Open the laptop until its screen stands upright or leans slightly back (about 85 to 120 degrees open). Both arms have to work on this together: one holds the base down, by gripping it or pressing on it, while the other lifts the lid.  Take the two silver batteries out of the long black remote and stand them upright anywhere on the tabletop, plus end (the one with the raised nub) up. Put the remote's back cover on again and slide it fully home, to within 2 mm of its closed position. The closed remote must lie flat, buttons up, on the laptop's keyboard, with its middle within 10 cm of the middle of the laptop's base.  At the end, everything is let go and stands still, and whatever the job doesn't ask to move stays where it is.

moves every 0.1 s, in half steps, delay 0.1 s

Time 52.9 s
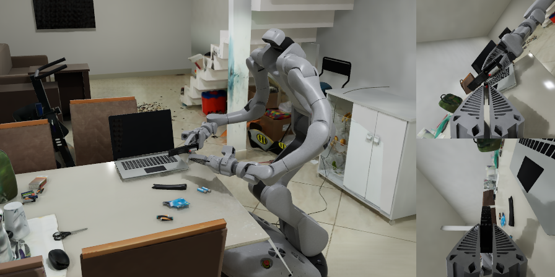C521 R474680691469497405498600497034e574659788 L478686680419501558543569558011e610633617

L492526504533478486500
L495524502533478486500
L495524502533480486500
L494526504533480486500
L492528504531478485500
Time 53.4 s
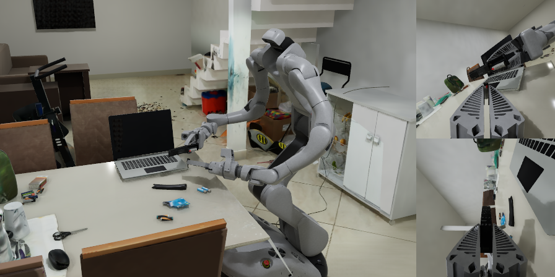C521 R474680691469497405498600497034e574659788 L476692679409498541536544582011e615640624

L494530506531478485500
L494530506533478486500
L494528506530480487500
L497516508520488492500
L497512508515490495500e513516528
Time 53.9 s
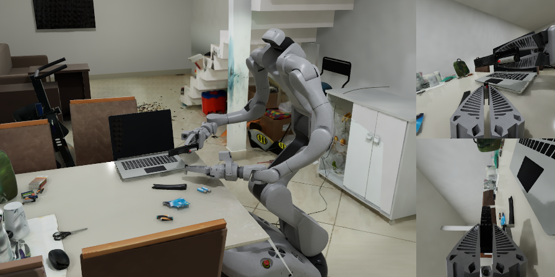C521 R474680691469497405498600497034e574659788 L473698679403501524524518595011e618646632

L495512502515488493500e513516528
L498514506515490493500
L499510504512492496500
L497506501510492497500
L497510501510492495500
